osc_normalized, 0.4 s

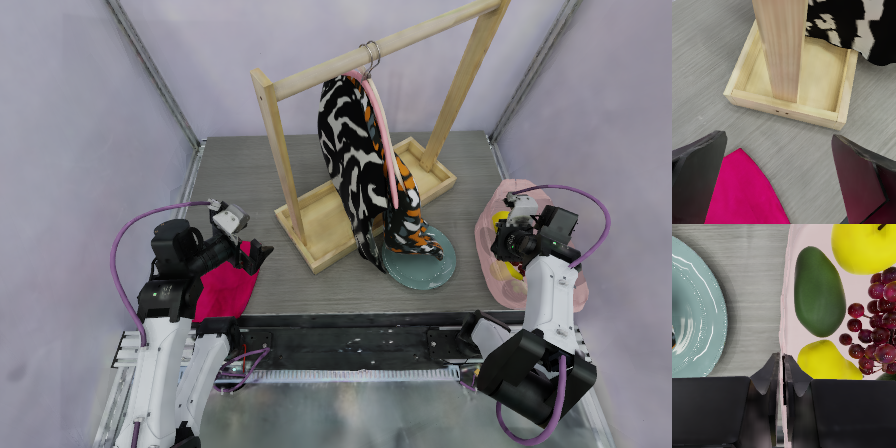R 228 -396 123, 64 -1 -77, 0 -100 1, 3. L 213 216 234, 72 -60 -35, -66 -74 -8, 86. Camera -113 16 852, 50 2 -87, -1 -100 -2

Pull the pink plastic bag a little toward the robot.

[-0.071, 0.024, 0.007, -0.001, 0.005, 0.017, 1.00, 0.000, 0.000, 0.000, 0.000, 0.000, 0.000, -1.00]
